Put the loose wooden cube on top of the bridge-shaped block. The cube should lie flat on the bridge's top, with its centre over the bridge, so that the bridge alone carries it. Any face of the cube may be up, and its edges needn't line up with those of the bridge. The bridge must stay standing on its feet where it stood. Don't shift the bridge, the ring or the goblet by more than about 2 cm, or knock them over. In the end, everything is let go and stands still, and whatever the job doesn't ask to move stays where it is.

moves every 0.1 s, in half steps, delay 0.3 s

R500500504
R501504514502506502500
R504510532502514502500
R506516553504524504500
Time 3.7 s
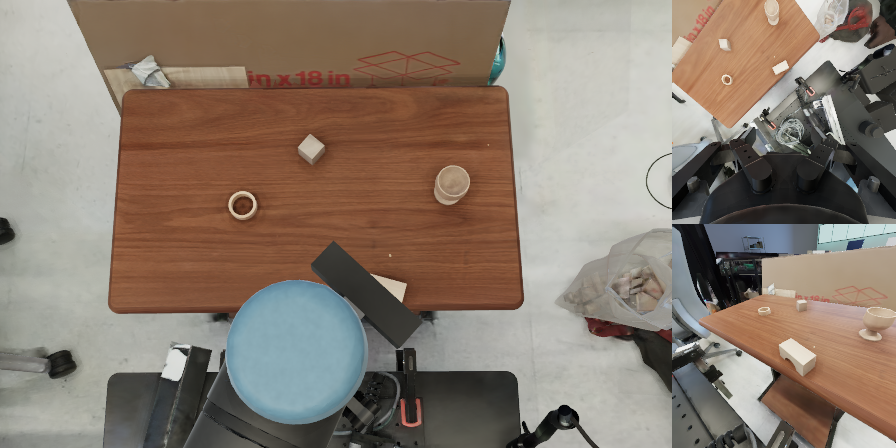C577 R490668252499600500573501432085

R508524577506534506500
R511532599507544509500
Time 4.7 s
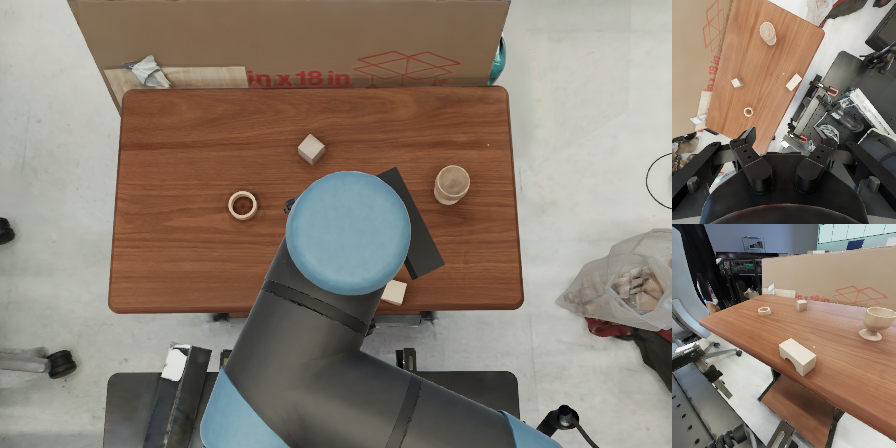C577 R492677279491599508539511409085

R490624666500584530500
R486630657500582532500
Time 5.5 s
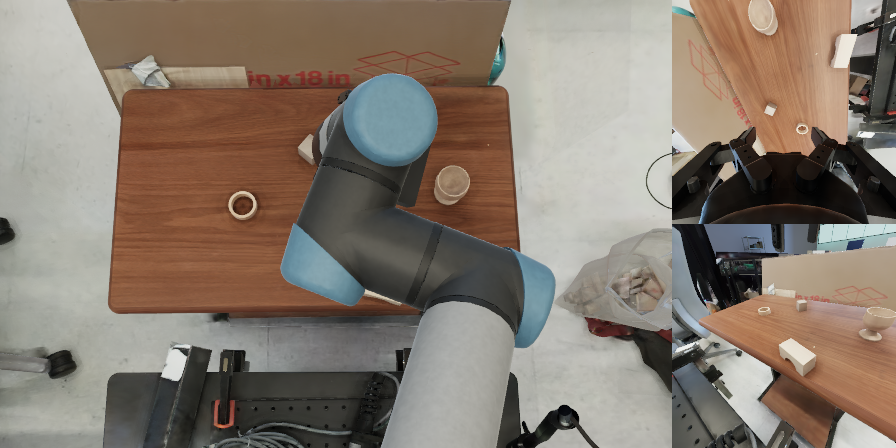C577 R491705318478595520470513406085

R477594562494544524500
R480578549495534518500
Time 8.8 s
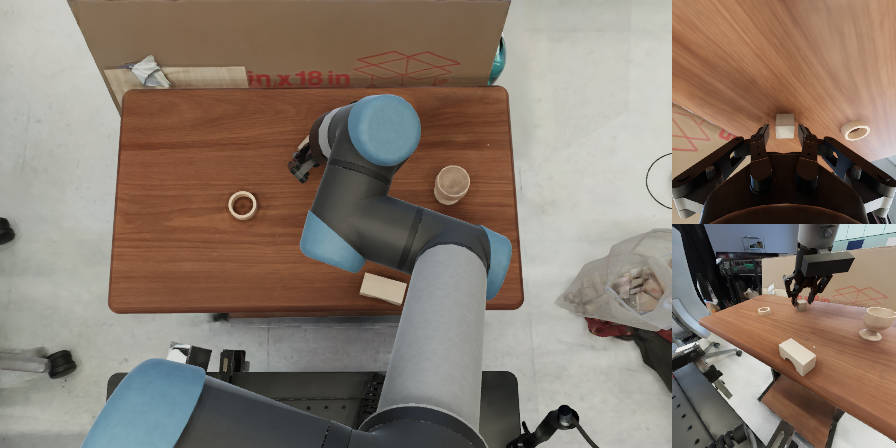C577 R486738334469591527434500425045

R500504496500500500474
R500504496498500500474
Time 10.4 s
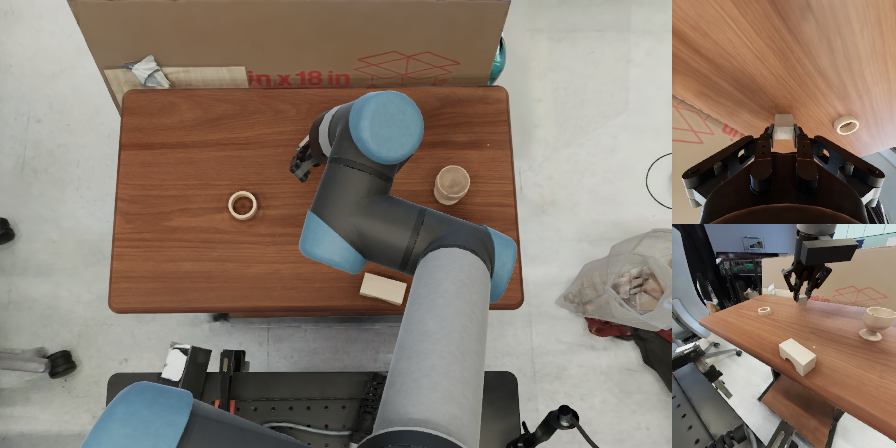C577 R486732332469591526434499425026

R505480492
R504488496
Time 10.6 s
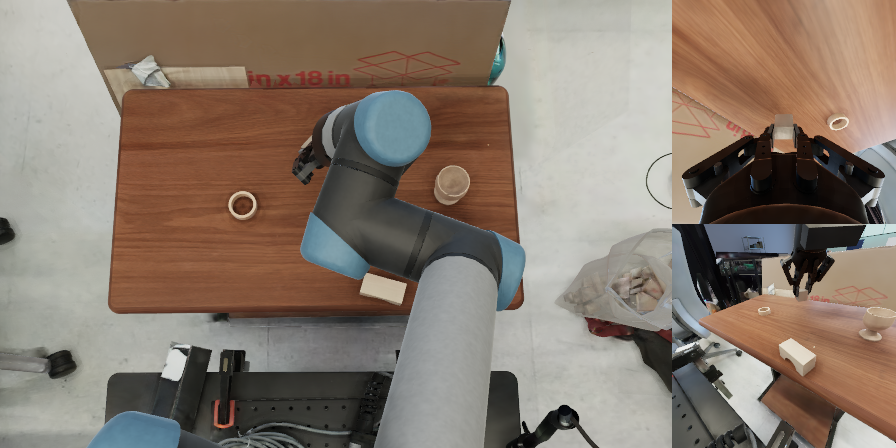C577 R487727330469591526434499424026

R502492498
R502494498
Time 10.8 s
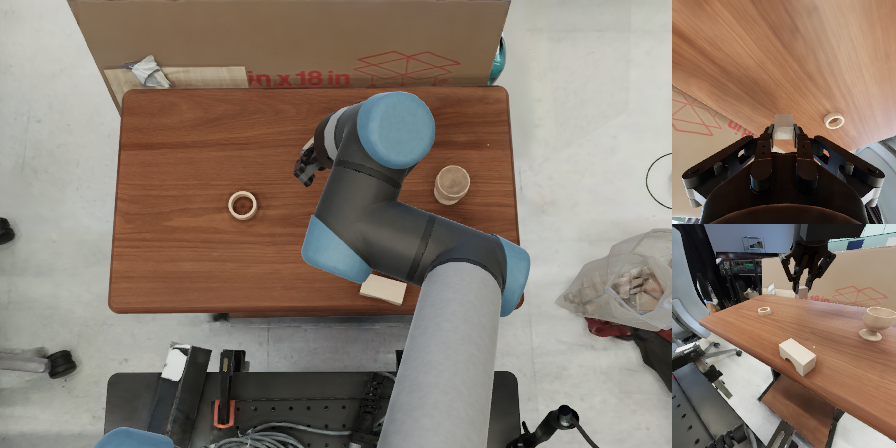C577 R488726329469591526434499424026

R502496498
hold
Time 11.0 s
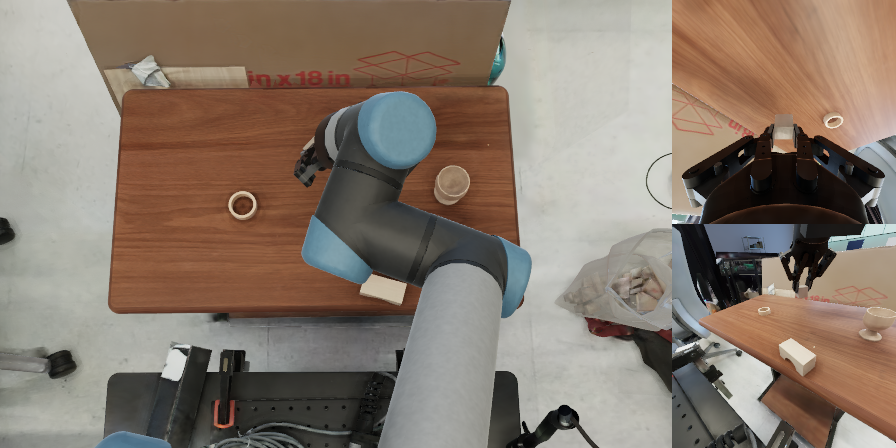C577 R488725329469591526434499425026

hold
hold
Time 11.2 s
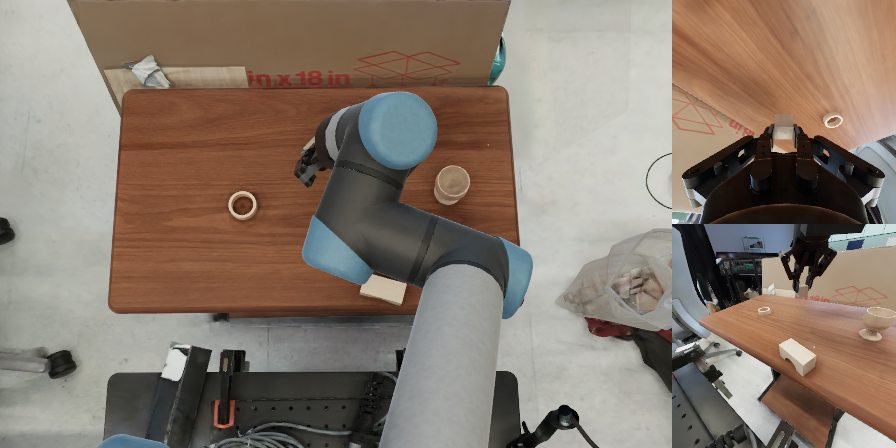C577 R488725329469591526434500425026

hold
hold
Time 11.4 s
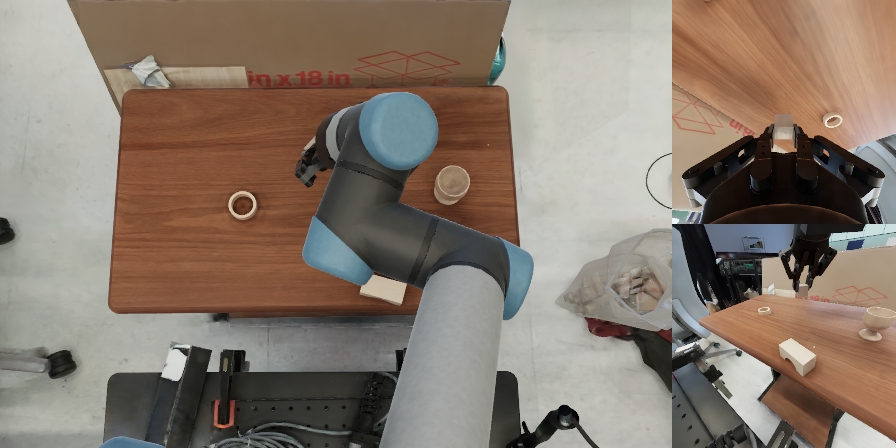C577 R488724328469591527434500425026

R509502491500498500490
R531502464500492498490
R562502424498486498490
R589502378498480496490
R609502336498474496490
R611506304498468498490
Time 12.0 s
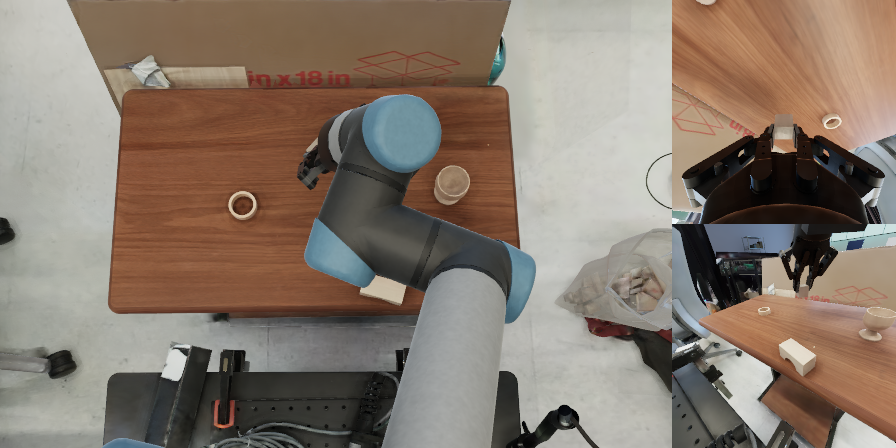C577 R490724327469591526435500424026

R602508289500466500490
R582510294500466502490
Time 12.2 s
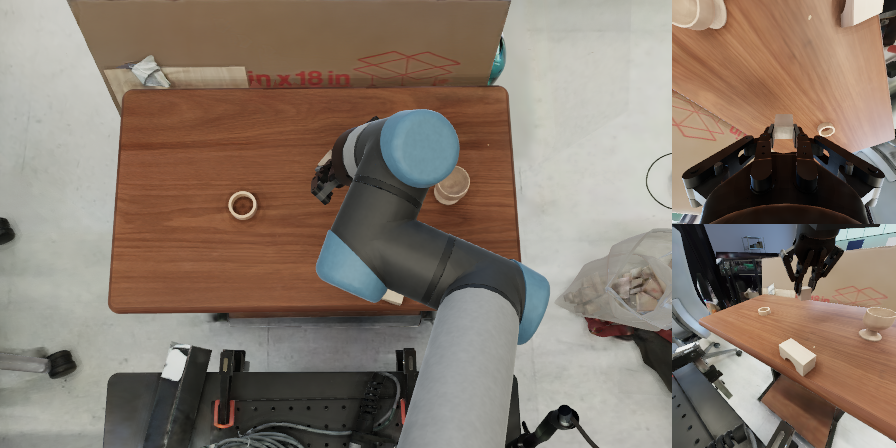C577 R495724321469592525438500421026

R558510316502470504490
R537508358502478504490
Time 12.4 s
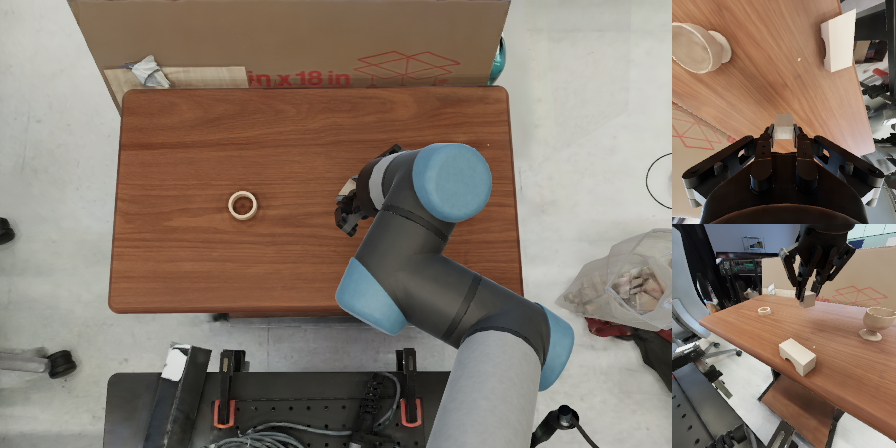C577 R502725309468592522443500418026

R521506405502486504490
R510504445502492502490
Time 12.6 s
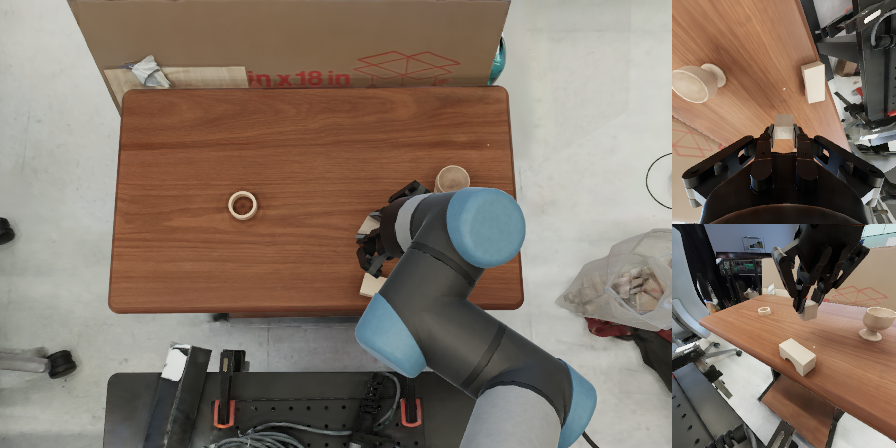C577 R508725297466592520449500414026

R504502472
R501502486
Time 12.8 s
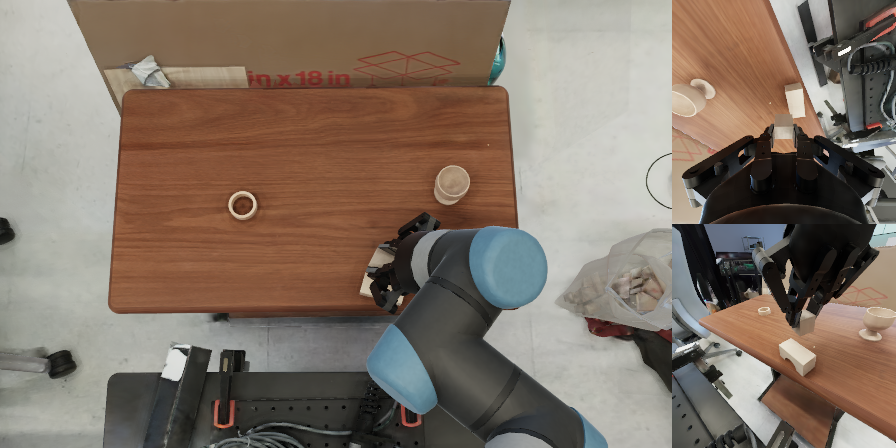C577 R510726287464592518454500411026

R500500494
hold
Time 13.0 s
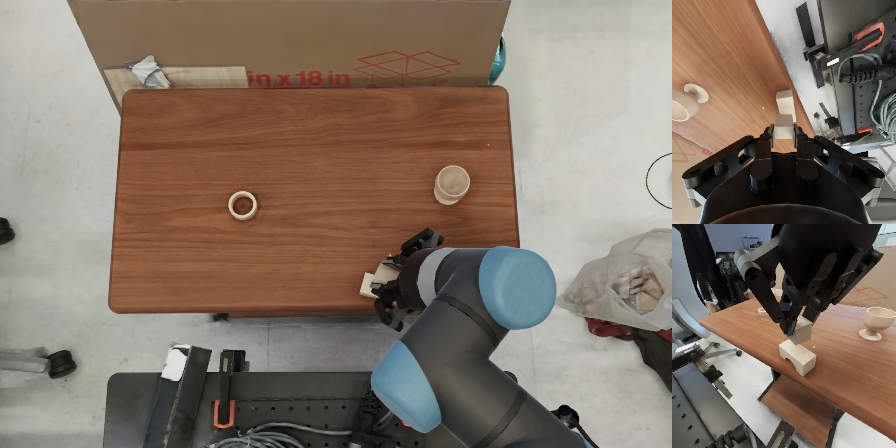C577 R511726283463591518456500410026

hold
hold
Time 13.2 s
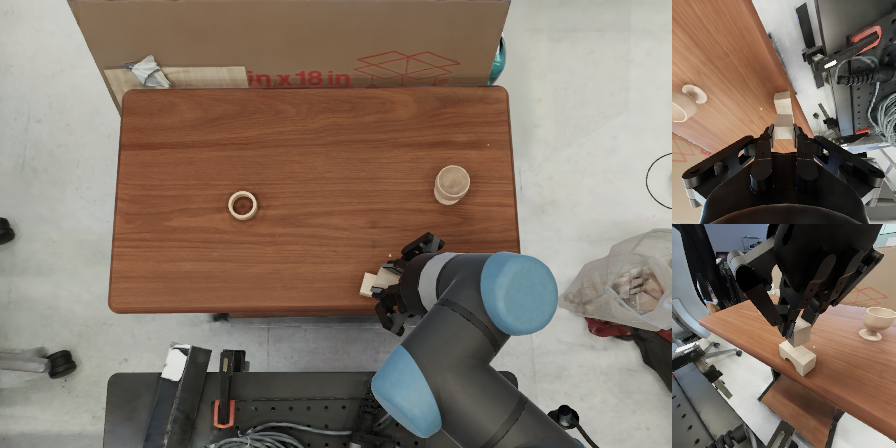C577 R511726282463591518456500410026

hold
R498508500
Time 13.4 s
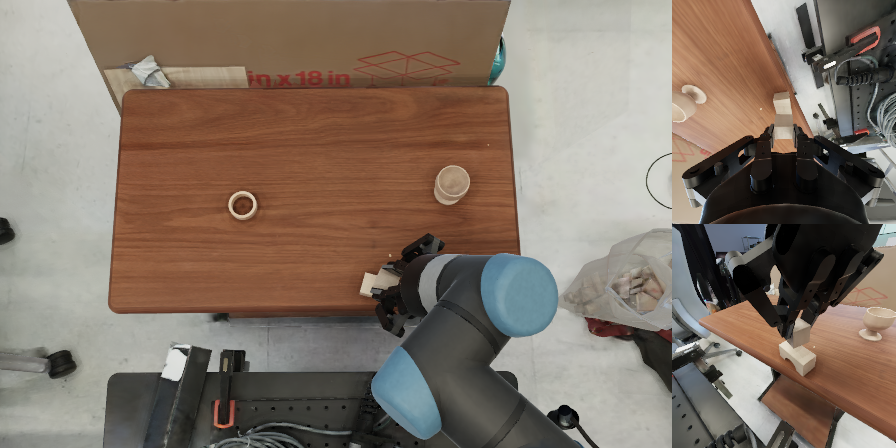C577 R511726282463591518456500410026

R498516500
R498522500
R498528500
R498528500
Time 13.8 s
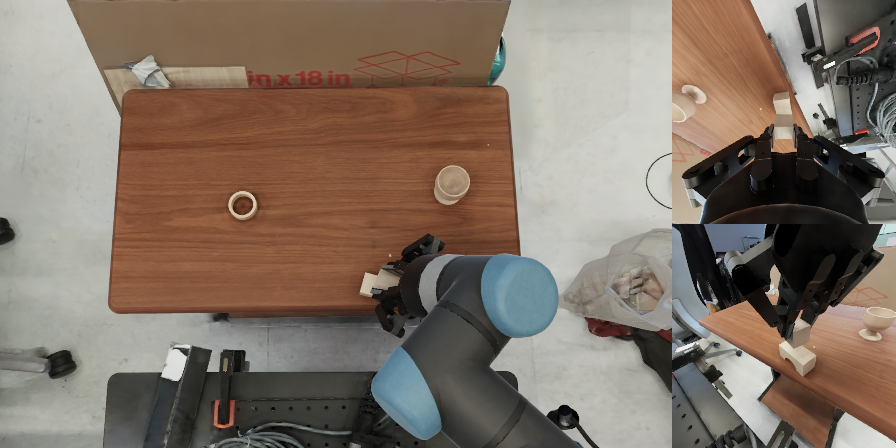C577 R511726282463591518456500410026

R500526502
R500520502
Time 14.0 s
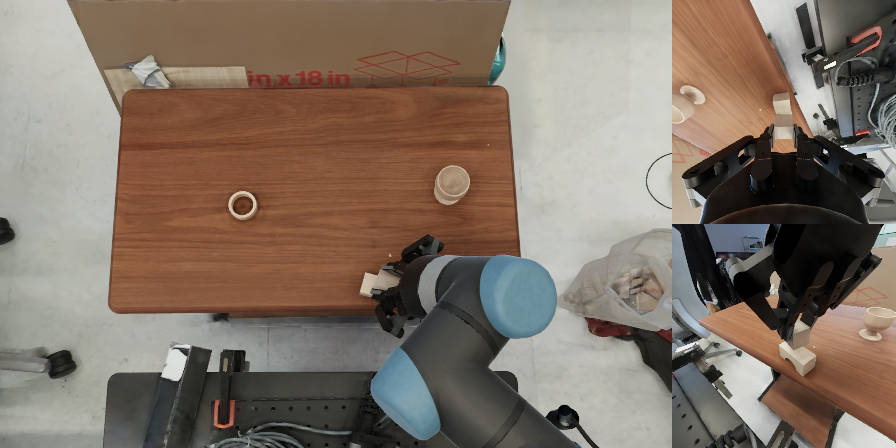C577 R511727282463591518456500410026

R500516502
R498512500500500500526
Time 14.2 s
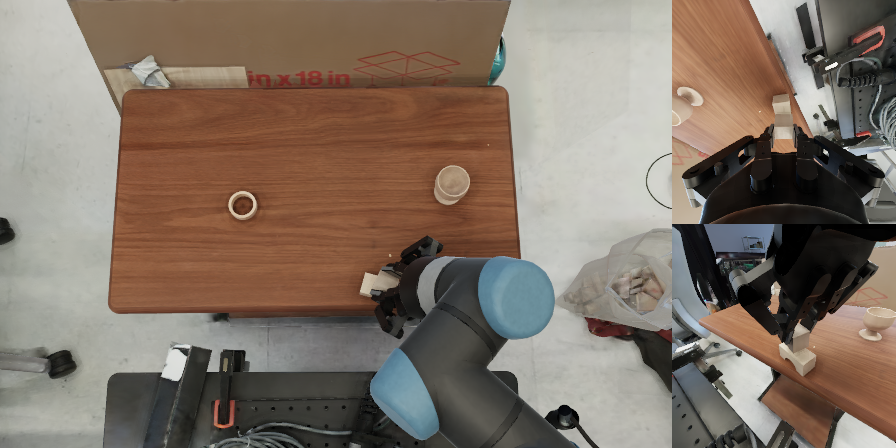C577 R511729282463591518456500410026

R498508500500500500526
R498506500498500500526
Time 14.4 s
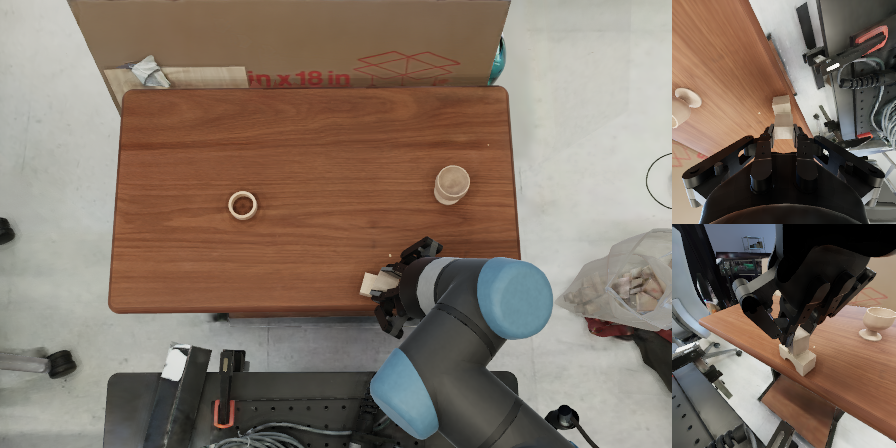C577 R511730282463591518456500410026

R498504500498500500526
R498504500498500500520
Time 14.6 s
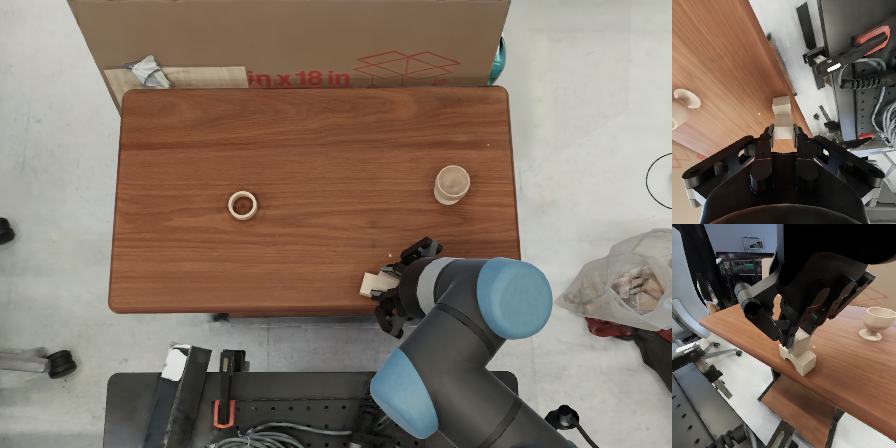C577 R511730282463591518456500410026

R500504502500500500506
hold
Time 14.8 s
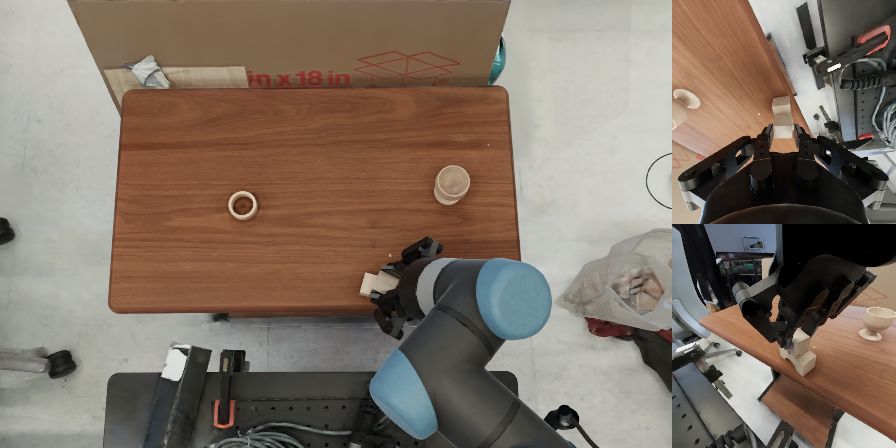C577 R511731282464591518456500410039

hold
hold
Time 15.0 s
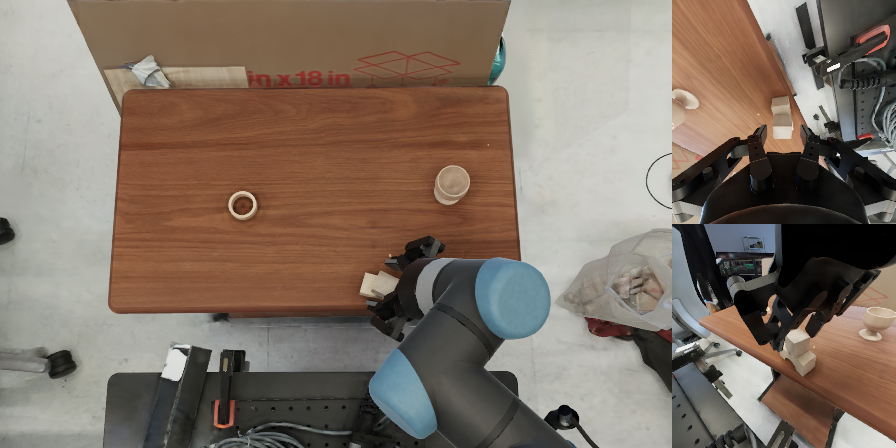C577 R511731281463591518456500410052

hold
hold
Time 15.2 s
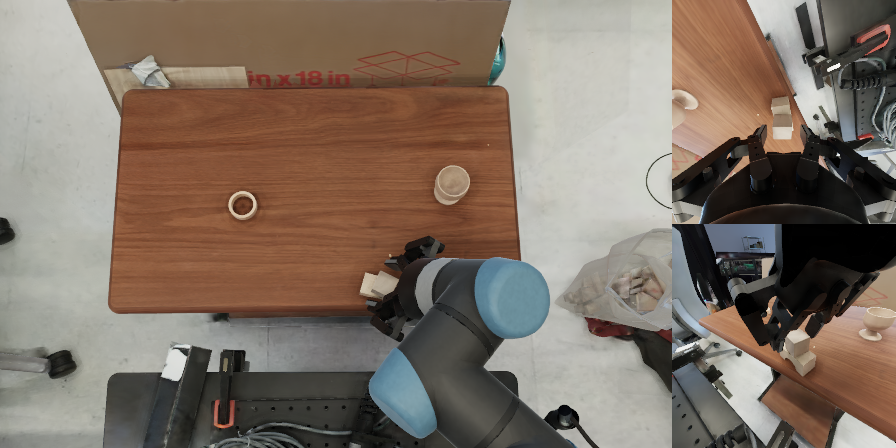C577 R511731282463591518456500410052

hold
hold
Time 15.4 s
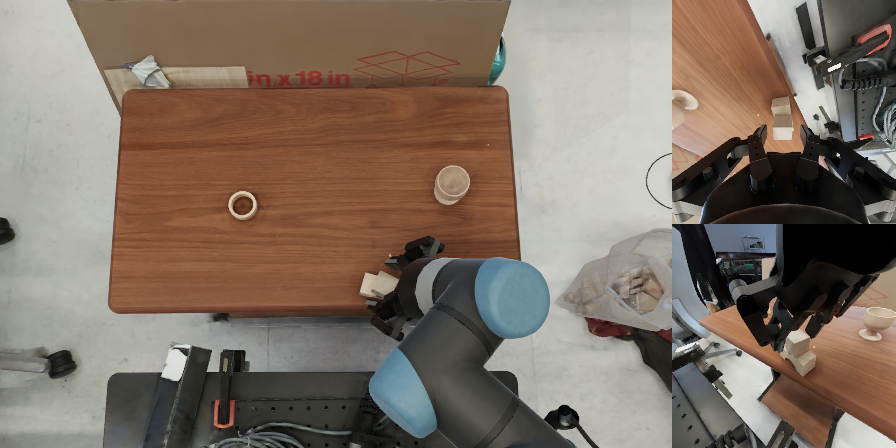C577 R511731282463591518456500410052

R500486500
R500474500
R500442498
R500412498
R500388498500500500533
R500370498500500500533
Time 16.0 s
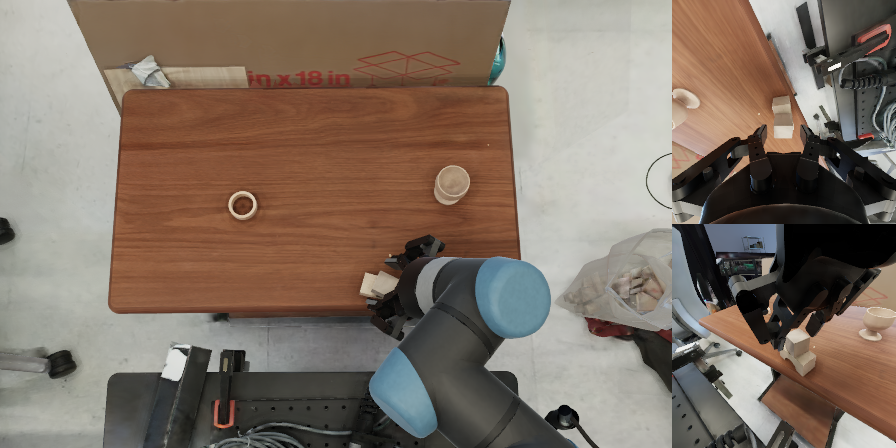C577 R511730282463591518456500410052

R500396498500500500533
R500426498500500500533
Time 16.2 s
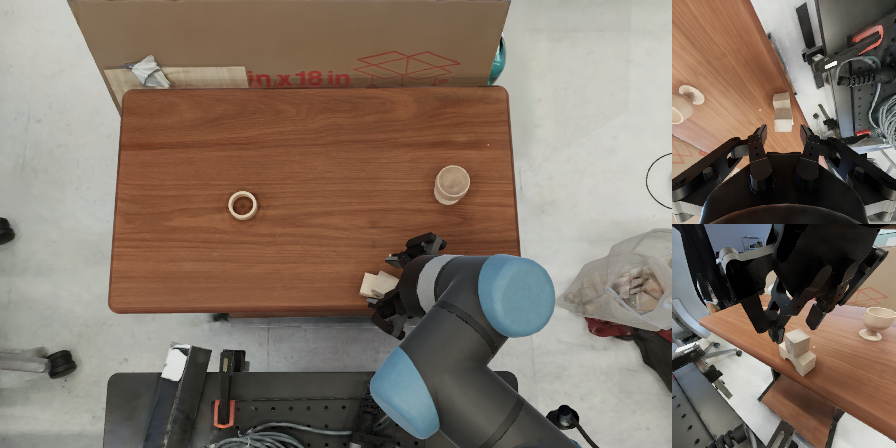C577 R511726282463591518456500410052

R500456498500500500520
R500476498500500500507
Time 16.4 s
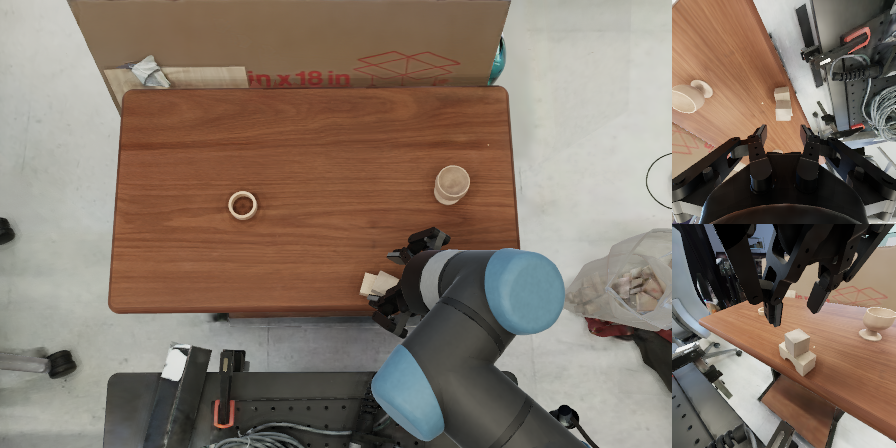C577 R511719282463591518456500410058

R500490500
hold
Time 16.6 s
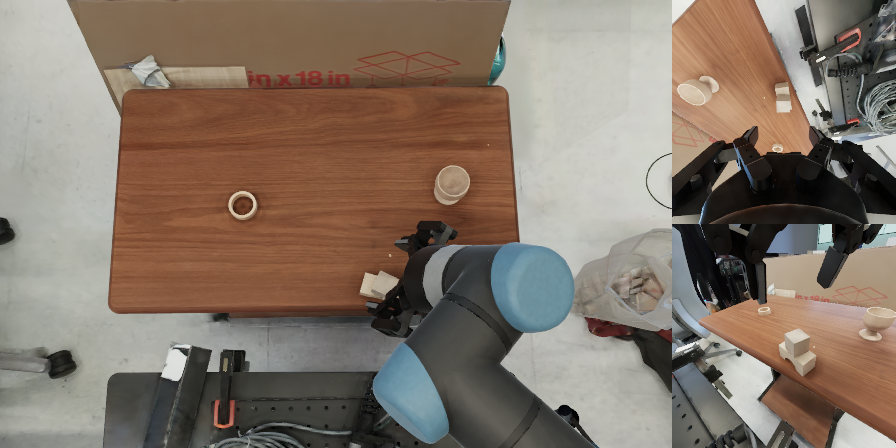C577 R511713282463591518457500410081

R500506500
R500508500
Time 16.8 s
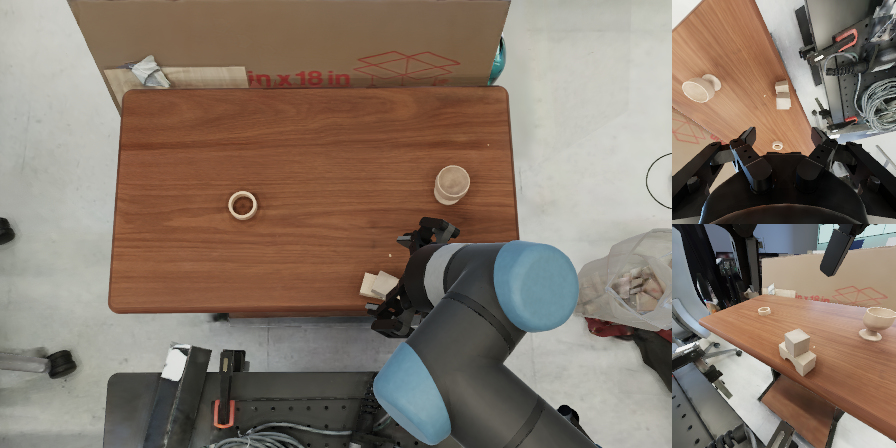C577 R511711282463591518457500410085

R500508500
R500508500
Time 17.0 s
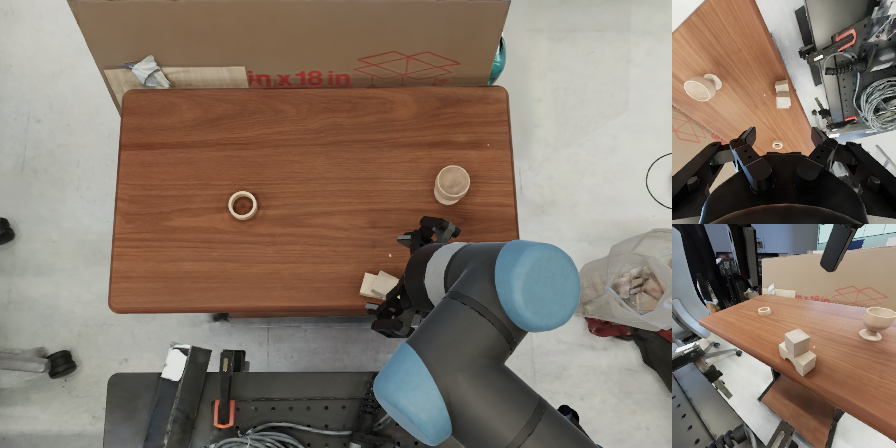C577 R511710282463591518457500410085

R500508500
R500506498
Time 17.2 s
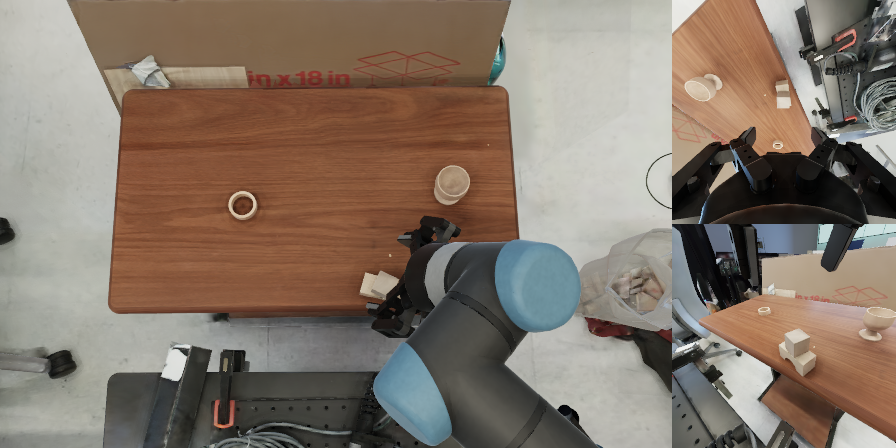C577 R511710282463591518457500410085

R500504498
hold
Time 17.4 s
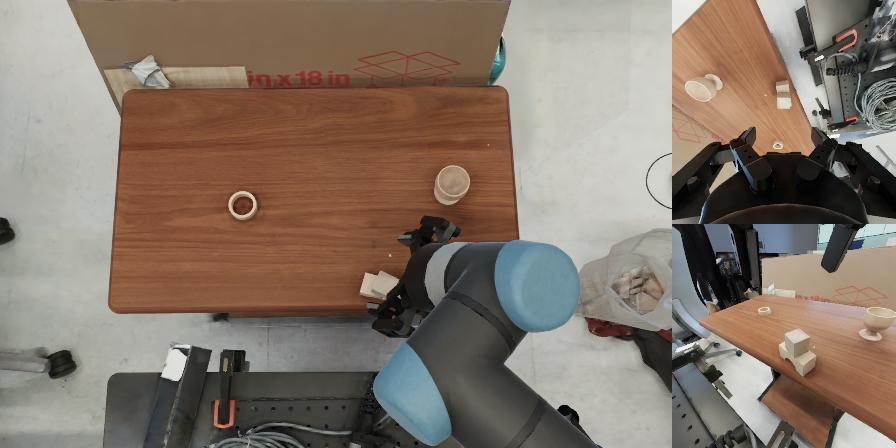C577 R511711282464591518457501410085

hold
hold
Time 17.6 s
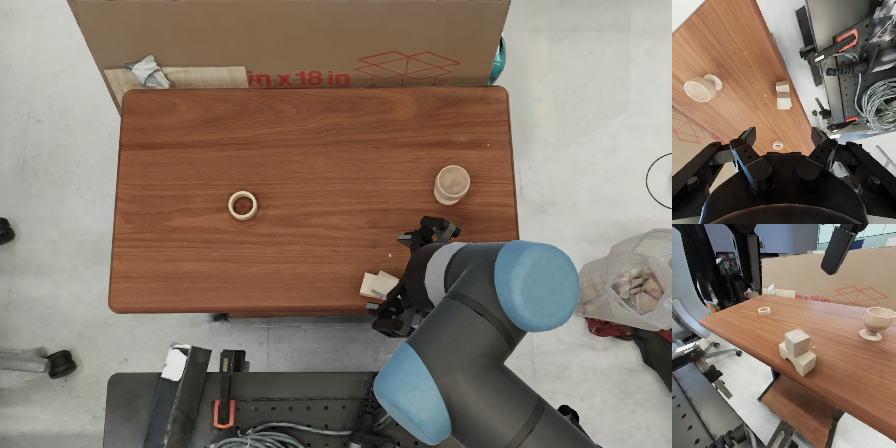C577 R511711282463591518457500410085

hold
hold
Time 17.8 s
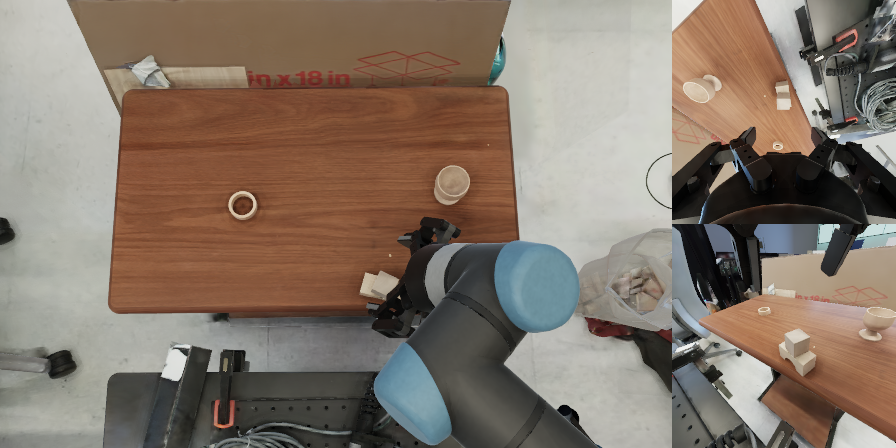C577 R511711282463591518456500410085

hold
hold
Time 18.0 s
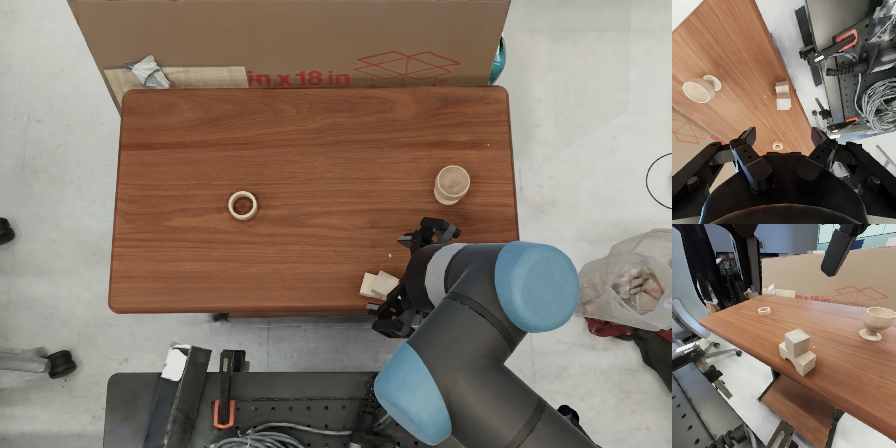C577 R511711282463591518456500410085

hold
hold
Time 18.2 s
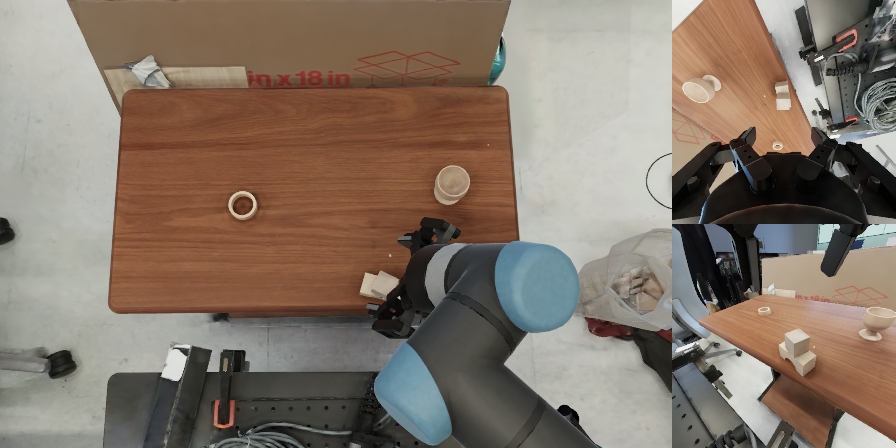C577 R511711282463591518456500410085

hold
hold
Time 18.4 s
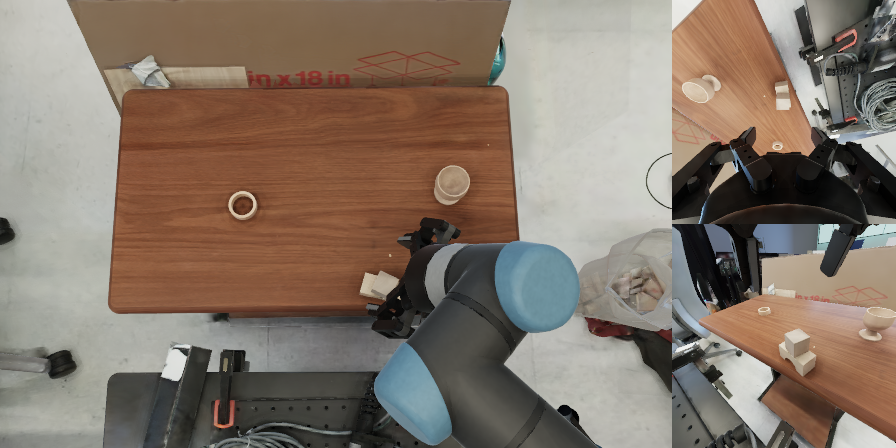C577 R511711282463591518456500410085

hold
hold
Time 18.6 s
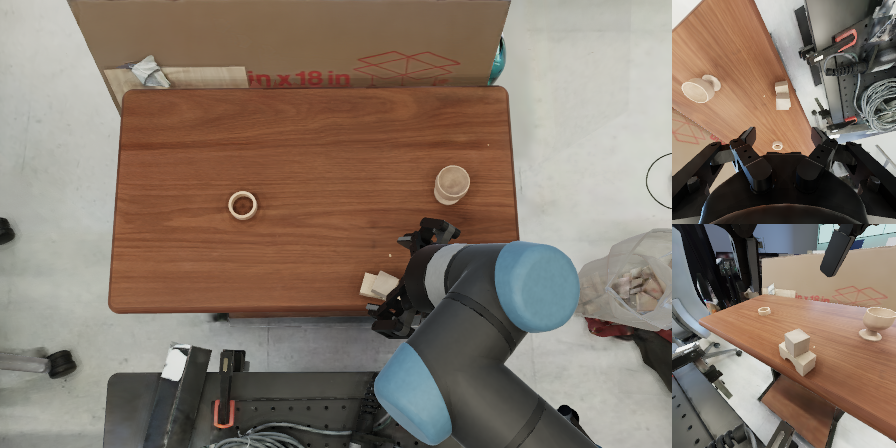C577 R511711282463591518456500410085

hold
hold
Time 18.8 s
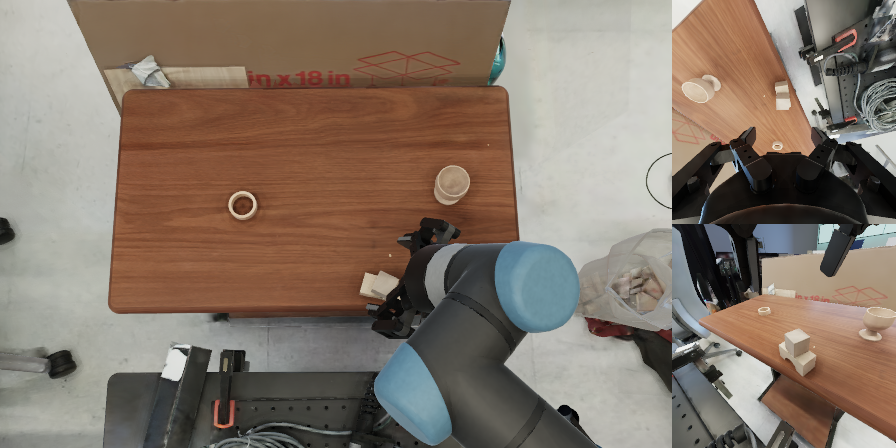C577 R511711282463591518456500410085

done
